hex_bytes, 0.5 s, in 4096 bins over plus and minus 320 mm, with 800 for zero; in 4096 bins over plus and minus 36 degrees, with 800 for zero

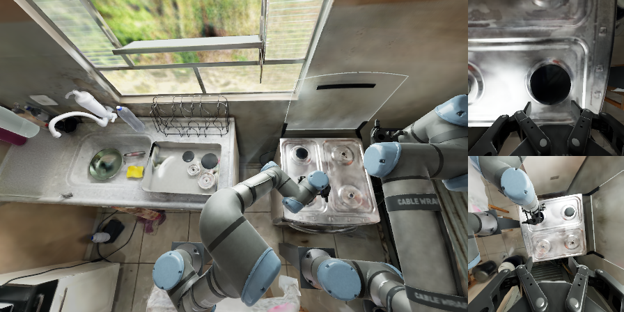R 457 672 230, 0 100 0, 20 0 98, 80. L 269 1035 182, 0 100 0, -4 0 -100, 88. Camera 1083, -8 93 37, 100 8 0

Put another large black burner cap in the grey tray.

80080080080080080015183B7FE83C800800800000
